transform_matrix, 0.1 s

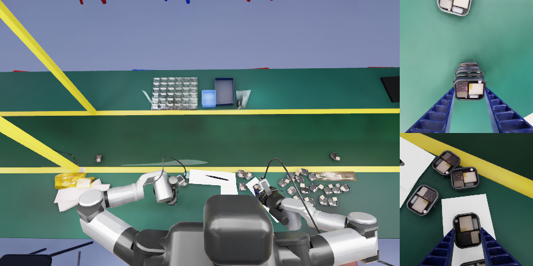R 291 -246 17, 56 31 -77, 48 -88 1, 37. L 235 233 62, 0 0 -100, -72 -70 0, 44. Camera 53 45 1259, 42 2 -91, 0 -100 -2
right matrix: 0.671 0.483 0.562 0.291 0.375 -0.875 0.306 -0.246 0.640 0.006 -0.768 0.017; gripper: 0.037
left matrix: 0.697 -0.717 0.000 0.235 -0.717 -0.697 0.002 0.233 -0.001 -0.001 -1.000 0.062; gripper: 0.044

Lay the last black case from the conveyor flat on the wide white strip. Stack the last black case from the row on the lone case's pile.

right matrix: 0.671 0.483 0.562 0.291 0.375 -0.875 0.306 -0.247 0.640 0.006 -0.768 0.019; gripper: 0.064
left matrix: 0.703 -0.712 0.001 0.235 -0.712 -0.703 0.001 0.233 0.000 -0.001 -1.000 0.065; gripper: 0.060
